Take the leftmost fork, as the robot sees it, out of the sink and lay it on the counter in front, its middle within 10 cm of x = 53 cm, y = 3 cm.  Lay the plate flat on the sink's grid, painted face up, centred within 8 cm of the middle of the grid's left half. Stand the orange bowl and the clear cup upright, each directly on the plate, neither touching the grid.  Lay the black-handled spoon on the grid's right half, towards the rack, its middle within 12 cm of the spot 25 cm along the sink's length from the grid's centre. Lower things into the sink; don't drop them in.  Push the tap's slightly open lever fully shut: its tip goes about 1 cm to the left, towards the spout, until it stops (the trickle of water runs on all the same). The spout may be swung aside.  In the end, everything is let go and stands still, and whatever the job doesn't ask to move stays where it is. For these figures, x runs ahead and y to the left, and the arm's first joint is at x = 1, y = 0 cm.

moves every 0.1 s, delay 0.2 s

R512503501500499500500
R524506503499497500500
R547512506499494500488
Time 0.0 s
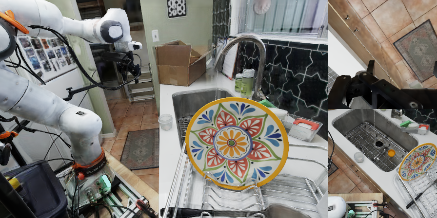C527 R452566466495599513418489556087e393495358

R568517509498492500488
R584520512497491500482
R593521515497490500491
R597522517496489500484
R598522518496488500492
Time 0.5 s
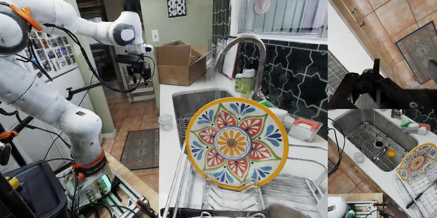C527 R468571467494599512414489550070e400493365

R598521518496488499485
R599521518496488499491
R598525518496489499490
R596528518496489499500
R588541518497490500491
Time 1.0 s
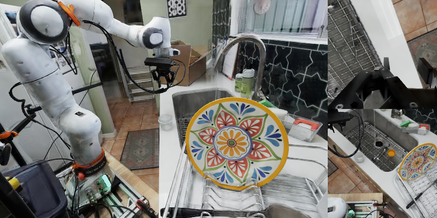C527 R500580470492599508409490539048e419490386

R580552519497490500494
R564566518499492500491
R551576516499494500495
R535582514500496500500
R524584512
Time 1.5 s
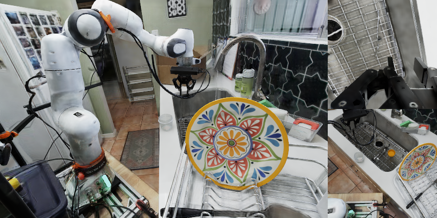C527 R527598473492600502405492529035e438498406

R516580510
R512575509
R509563508
R508554506
R507538505503500500500
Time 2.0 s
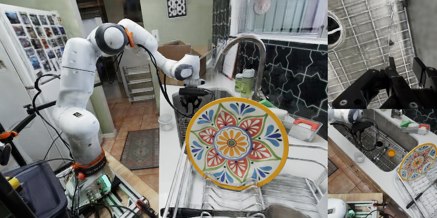C527 R533633476492600500404492527033e450509418

R507526505503500500500
R506512505503500500500
R506503506503499500500
R506498506503499500500
R506497506503499500500
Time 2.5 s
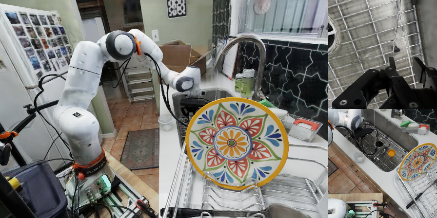C527 R533644475492600500404492528033e454514422

R506497506503500500500
R505498505503500500500
R505498504
R504500503
R502501502
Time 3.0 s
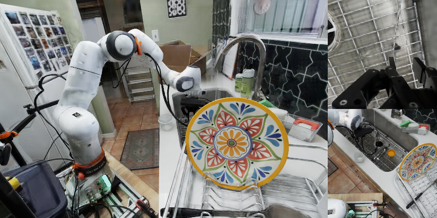C527 R534643476492600501404492527033e455514422

R501501502
R500502501
hold
hold
hold
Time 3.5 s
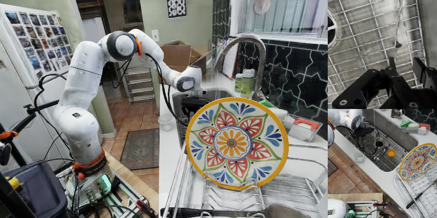C527 R535644477492600503404491527033e455515422

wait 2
R498510498
R497521495500501500500
R495538492500502500500
R492552489500503501500
R491555490
R491552492
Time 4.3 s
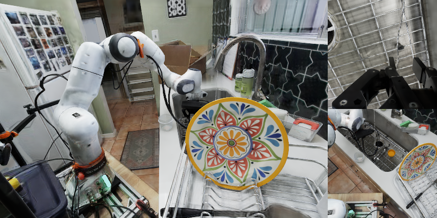C527 R535649477492600503405492529033e457517423

R493540496
R494528498
R496518500
R498513500
R499507500
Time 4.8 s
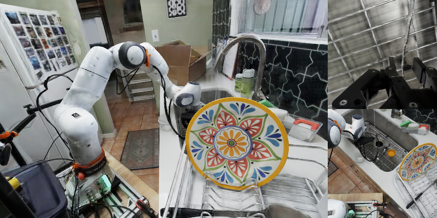C527 R532668475491600502405491530033e462525427

R500504500
hold
hold
R500499501500500500466
R500500500500500500466
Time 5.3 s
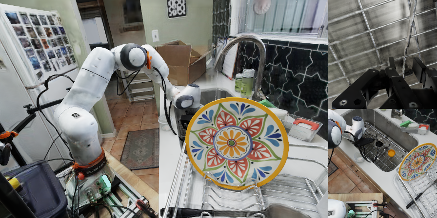C527 R532669474491600502405491530033e462526428

R500500500500500500470
R500500500500500500481
R500500500500500500491
hold
R500492499
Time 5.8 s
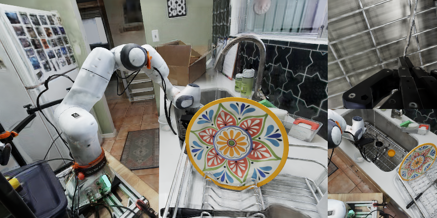C527 R532669475491600503405491530003e462526428

R500483500
R499470499
R498457499
R496452497
R494451493
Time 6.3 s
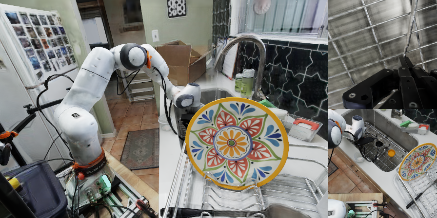C527 R534666476493600504405492530003e462525427

R492460490
R491470487497500501497
R489481486496500501497
R489489485496500501497
R489492486496501501497
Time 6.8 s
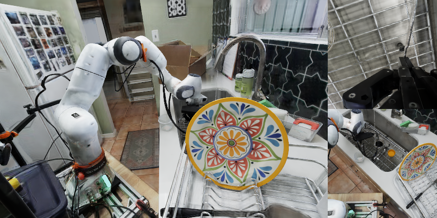C527 R535654478493600506405491529003e459519424

R490493486496501501497
R491492487496501501497
R491492488496501501497
R492492490497501500497
R493493494
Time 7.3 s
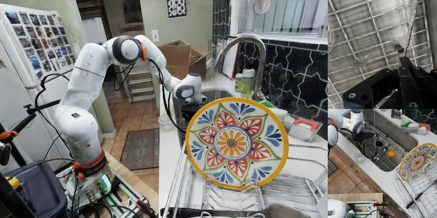C527 R534654477492600505405491529003e458518423

R495496497
R497499499
hold
R501502501
R503502501
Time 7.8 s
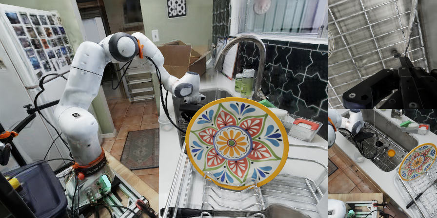C527 R532651474492600503405491530003e456516422

R503502501
R503502502
R503502502
R503502502
R503502502
R503502502
R502489502
R501476502500498500497
R499451502500496500497
R495427501500495500497
R492408500500494500497
R489399499500494499497
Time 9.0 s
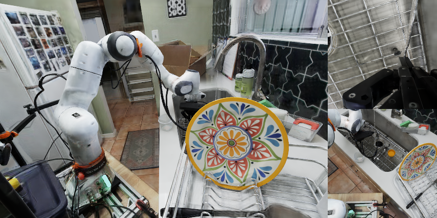C527 R533644475493600502404492527003e453512420

R484398498500493499497
R480401498500492499497
R461417501500488499497
R444432504500483498497
R423459507500478497497
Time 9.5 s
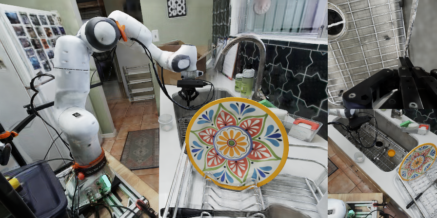C527 R530611476494600502402494519003e443501411

R408481507500474496497
R413508503500476497497
R426527500501479497497
R454538496502486497497
R475542493502491498497
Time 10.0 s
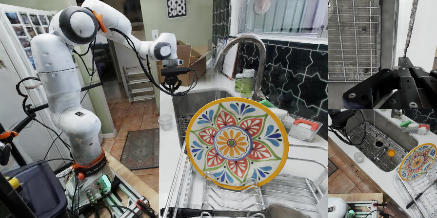C527 R502600482498600499400498494003e429493401

R490534493502494499497
R496526496502496499497
R499518499502496499497
R500515501502497499497
R501510501502497499497
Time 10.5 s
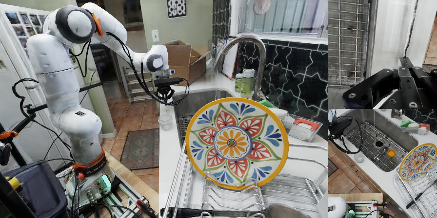C527 R496611480499600499401499488003e426493400

R501507501502497499497
R500504501502497499497
R500502501502497499497
R500501501502497500497
R500501501502497500497
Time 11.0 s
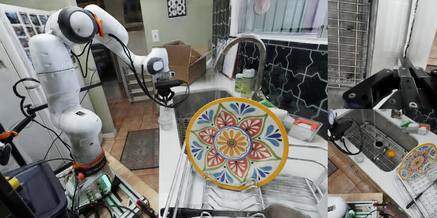C527 R496614480499600499401499488003e427493401

R500501501501498500528
R499501500501499500528
R499501500501499500526
R499500500501500500516
R499500500500500501506
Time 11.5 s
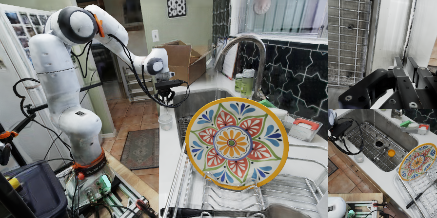C527 R496615480500600500401500486025e427493401

hold
hold
hold
hold
hold
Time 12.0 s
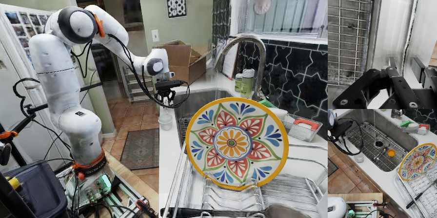C527 R496615480500600500401500485032e427493401

hold
hold
R500487498
R500474496
R501450493500501500506
R502430489500502499506
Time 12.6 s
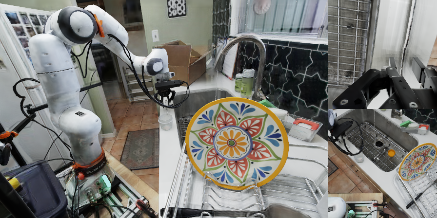C527 R496614480500600500401500486031e426493400

R506417479500506498507
R510412469499511498500
R517420454498519497505
R523429442496526496500
R529443432495533495500
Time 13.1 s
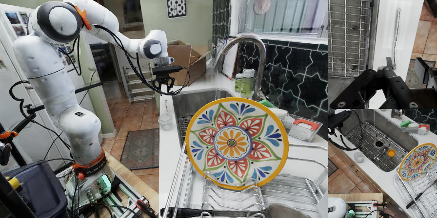C527 R497590475499600501400499491041e419490390

R532452427494537495500
R534458424494540495500
R535461423493541495500
R535461423493542495500
R536461424493542495500
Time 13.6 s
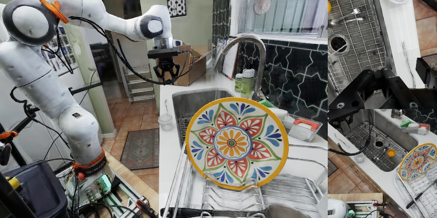C527 R506568450502600497404502529043e411489379

R536460424494543495500
R536460424494543495500
R537460424493543496500
R537459424493543496500
R539461424493542496500
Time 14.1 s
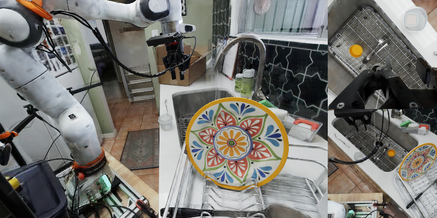C527 R517554421502600490430508571043e408490376

R541463424492542496500
R543469422492542497500
R545473420492541497500
R547481418492540498500
R547487417492538498500
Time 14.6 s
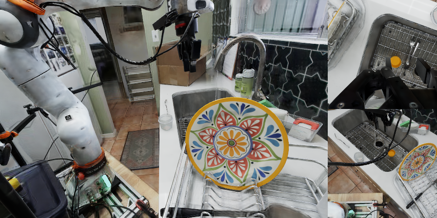C527 R526540392500599486473514595043e411490377

R546494420492535499500
R544500424492531499500
R539503435493526499500
R534506446494522500500
R528505462495517499500
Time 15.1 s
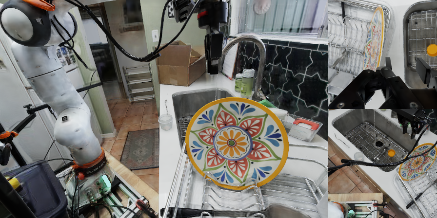C527 R539537362496598482512518598043e424490379

R524503473496514499500
R518501485496510499500
R514499492497507499500
R511498496497505499500
R509498497498505499500
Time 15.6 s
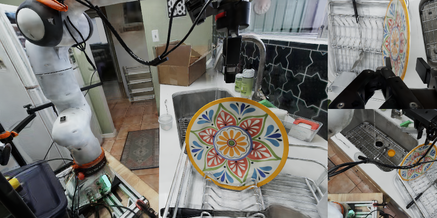C527 R545539350493598480526521594043e433492380

R508498497498505499500
R508499497498505499500
R507500498498504500500
R505501499
R503501501
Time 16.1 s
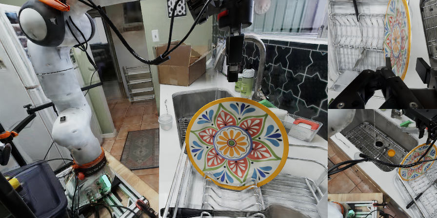C527 R546539349494598479529522593043e434493381

hold
R499499502
R498498501
R498498500
R498499500
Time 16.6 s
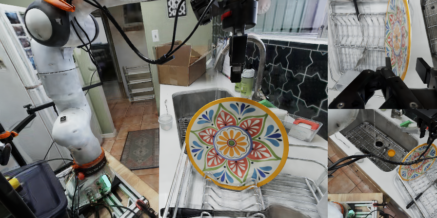C527 R547539349493597478531523592043e437493381

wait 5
R499512504
R499524507500498500500
R499539508
R501549507
R499549502
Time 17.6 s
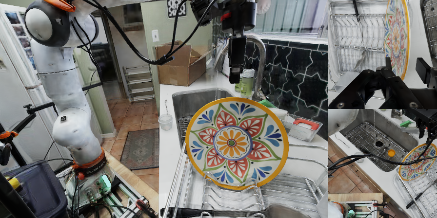C527 R547541350491597478530524592043e437493381

R498544498
R496533496
R496525494499499497500
R497515494499499497500
R498508495499499497500
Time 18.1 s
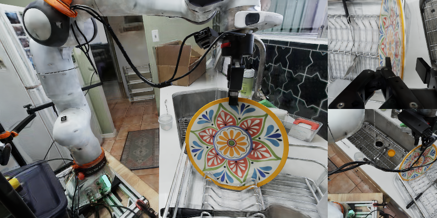C527 R547556351490597479529523593043e436493381

R499504496498499497500
R500502496498499497500
R500503496498499497460
R501503496498499497460
R500503497498500498460
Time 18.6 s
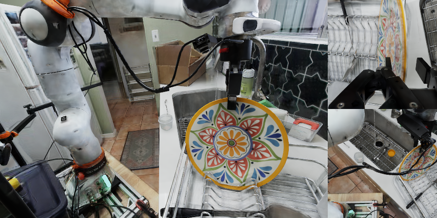C527 R547558350491597479529522593039e434492381

R499502498499500499471
R499501500499500499481
R500500501499500500491
R501490502
R502481503
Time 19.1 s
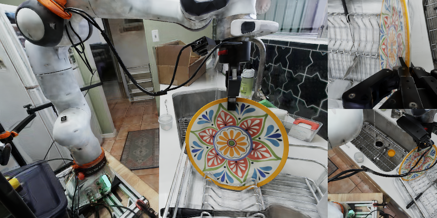C527 R547559349493597478529523593004e432492380

R502468504
R502457505
R503443508
R504435510
R506431514
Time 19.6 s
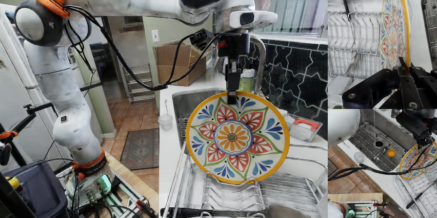C527 R547554351495597477529523593004e432492380

R508430517
R511439517
R513448516501498503496
R514462513501498503496
R513472511501498504496
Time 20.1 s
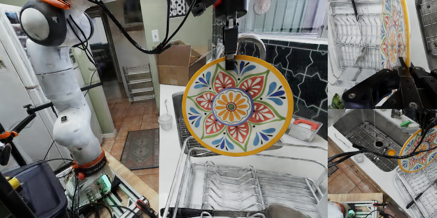C527 R546530355496597477532523592004e434493382

R511483507501498504496
R510490504501497504496
R508494501501497503496
R507496501502497503496
R505496501502497503496
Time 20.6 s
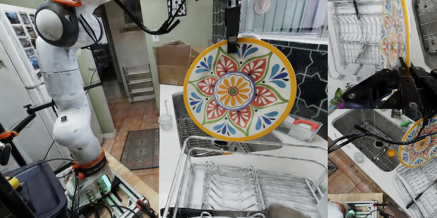C527 R548523358495597476532524592004e441495384

R504496501502497503496
R505495501501498502496
R506493501
R506491502
R504490501
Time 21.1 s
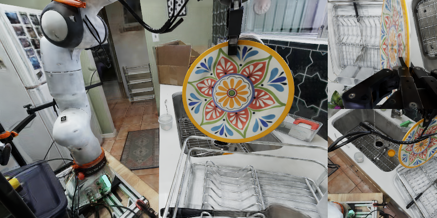C527 R548524357491597478529524593004e444496384

R501492501
R499495500
R498498499
hold
R498502500
